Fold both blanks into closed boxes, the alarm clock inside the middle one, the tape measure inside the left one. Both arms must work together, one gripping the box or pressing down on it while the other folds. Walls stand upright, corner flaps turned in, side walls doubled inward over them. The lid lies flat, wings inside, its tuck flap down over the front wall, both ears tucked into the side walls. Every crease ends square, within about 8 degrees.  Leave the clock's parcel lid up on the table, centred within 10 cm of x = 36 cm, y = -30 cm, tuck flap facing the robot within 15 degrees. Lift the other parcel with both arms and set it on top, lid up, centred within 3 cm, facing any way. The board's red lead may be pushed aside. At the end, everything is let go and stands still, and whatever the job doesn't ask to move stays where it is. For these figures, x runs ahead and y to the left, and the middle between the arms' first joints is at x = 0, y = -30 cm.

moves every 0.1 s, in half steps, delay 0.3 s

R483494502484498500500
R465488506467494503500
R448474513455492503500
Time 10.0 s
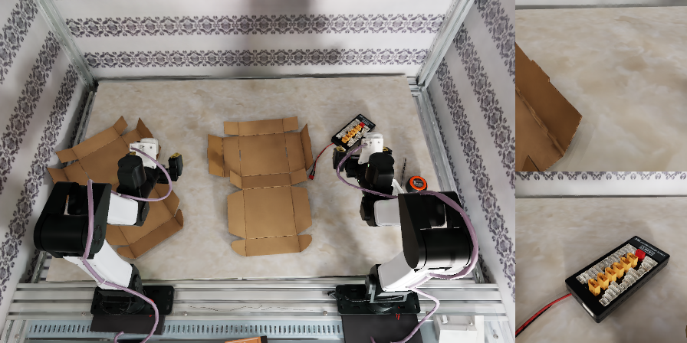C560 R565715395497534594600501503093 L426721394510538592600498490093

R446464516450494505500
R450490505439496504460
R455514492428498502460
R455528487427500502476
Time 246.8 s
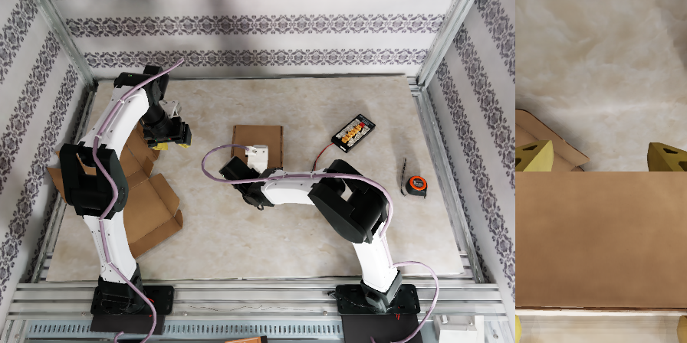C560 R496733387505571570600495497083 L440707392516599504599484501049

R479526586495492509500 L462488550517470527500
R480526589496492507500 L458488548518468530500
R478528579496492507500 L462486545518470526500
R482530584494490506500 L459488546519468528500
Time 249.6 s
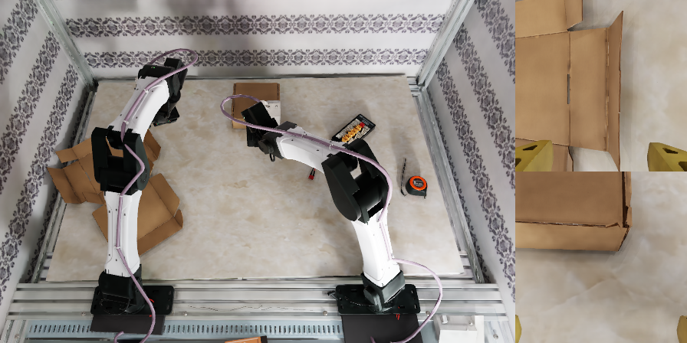C560 R507722413506574567600493500083 L418713416450585516576534555050

R545470463487490516500 L500494500
R554472459481490519500 L498494499
R554476454474488523500 L500494500
R553484447469486524500
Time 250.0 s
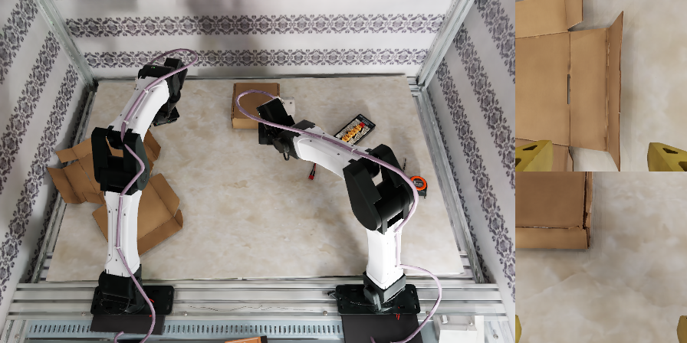C560 R517713408504574567600496499083 L418713416450585516576534555050

R527498458475486521500
R525506452471486521462 L498506499
R528510447466484525462 L498508499
R538506446463484526480 L500506500
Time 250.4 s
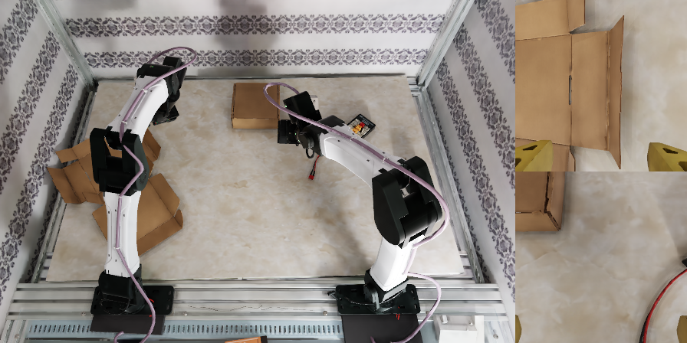C560 R529707402499580560600503498083 L418712416450585517576533556050

R551498443464486529500
R545494440463484530500 L503500504
R540494438463482530500
R540492438462482532500
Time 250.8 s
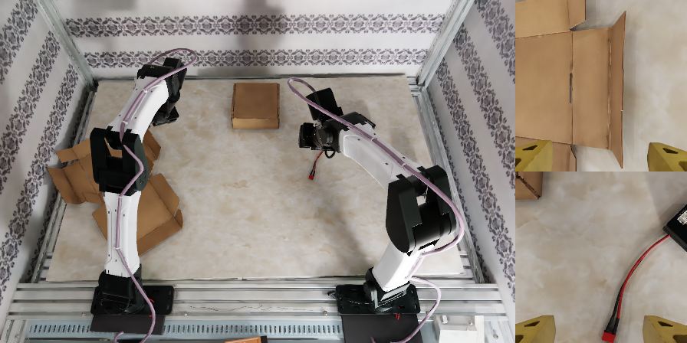C560 R538707396493588548600509498046 L418713415450585516576534555050

R537484440466482534500
R533474447470482534500
R509470466482484529500
R502474471486484526500
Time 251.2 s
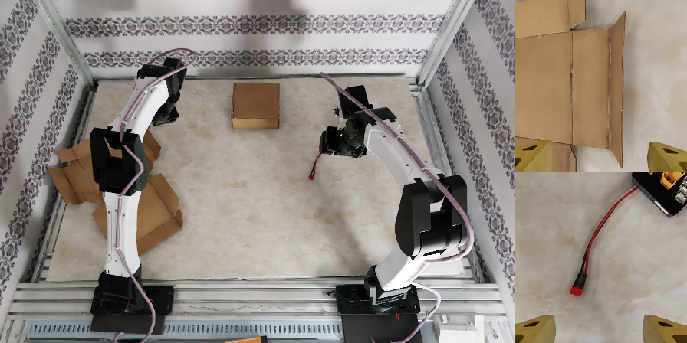C560 R549708388486594532599515497046 L418713415450585516576534555050

R502478476489486526500
R506480480489488526500
R510480485489492524500
R500482491492492523500
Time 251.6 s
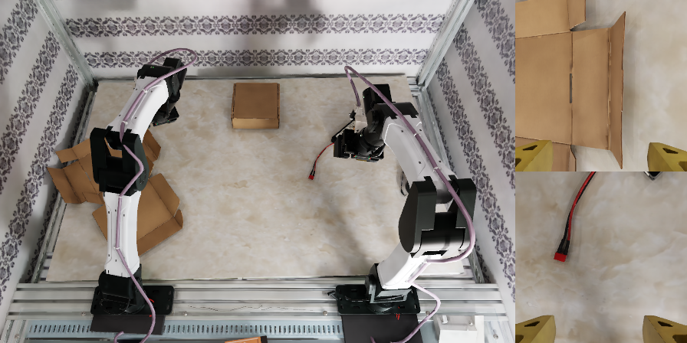C560 R556706381479596520598522499046 L418713415450585516576534556050

R493488492492492523500
R492492494492492523500
R492492498492494523500
R488494510497494519500
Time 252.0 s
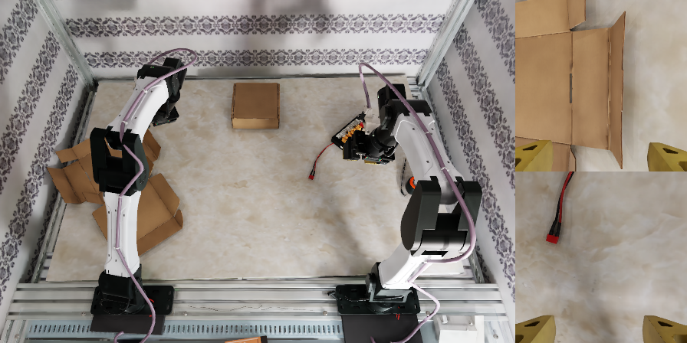C560 R561705378476596516597524499046 L418713415450585516576534556050

R481498519503496515500
R478502520503496515500
R479502518501498514500
R480504516501498514500
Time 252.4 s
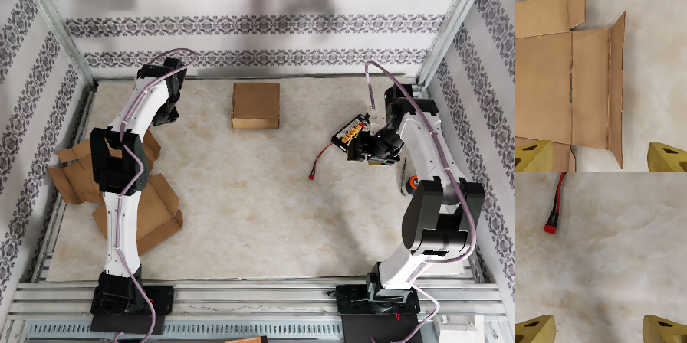C560 R563704377475596514597526500046 L418713415450585516576534556050

R480504516501498514500
R482504517501498514500
R482504517501498514500
R481504515501498514500
R484502514502498513500
R487496511502498510500
R492496507502500505500
R497496505
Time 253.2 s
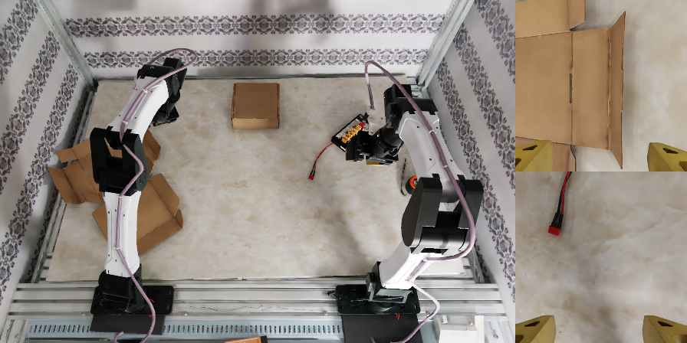C560 R561705378472595513596529500046 L418713415450585516576534555050

R499496502
R502496501
hold
hold
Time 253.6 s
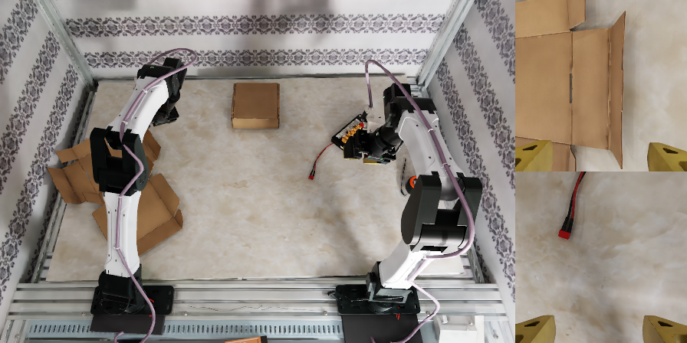C560 R560705379468594514595532501046 L418713415450585516576534555050

hold
hold
L492530498503498495500
L486558497505498491500
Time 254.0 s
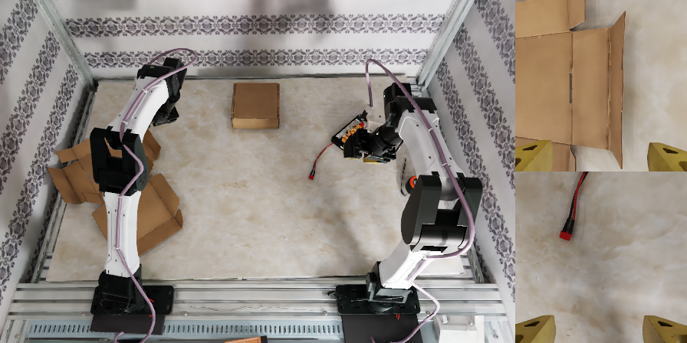C560 R560704379468594514595532501046 L418713415450585516576534555050

L488558501506498489500
L488560514510498490500
L489562524516498488500
L491572520516500488500
L491578520516500488500
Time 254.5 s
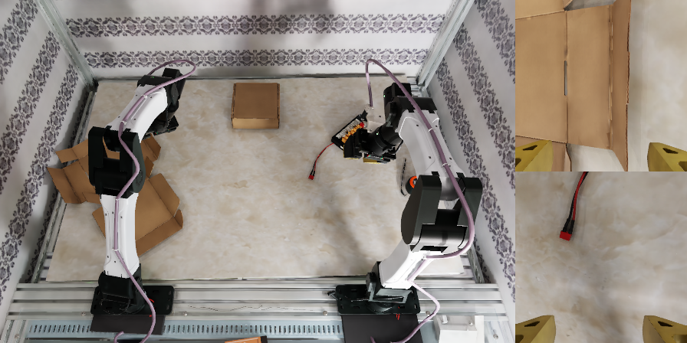C560 R560704379468594514595532501046 L417721412452587514576533556050

L492544523513502493500
L497510528511502497500
L499492527510502498500
L500492521507502499500
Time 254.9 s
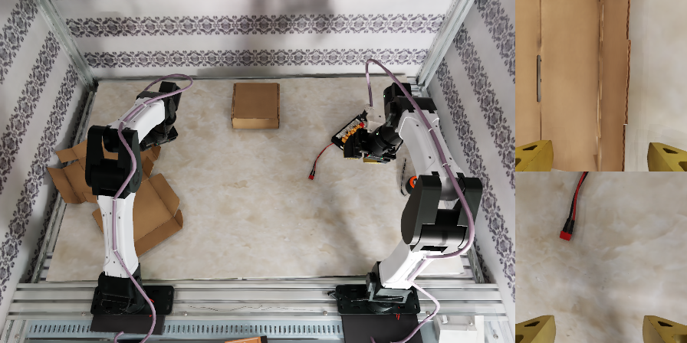C560 R560704379468594514595532501046 L415733411456588516577527558050

L484494505
L465496488
L472498489511502488500
L486498506521502477500
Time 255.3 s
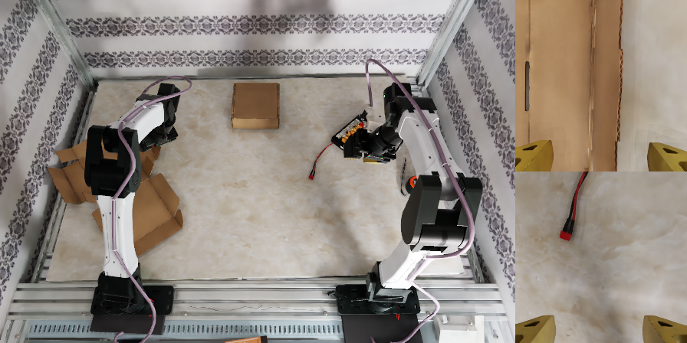C560 R560704379468594514595532501046 L415733413457588520577525558050

L502498522526504473500
L511498526526504473500
L511498526526504473484
L509498525524504472484
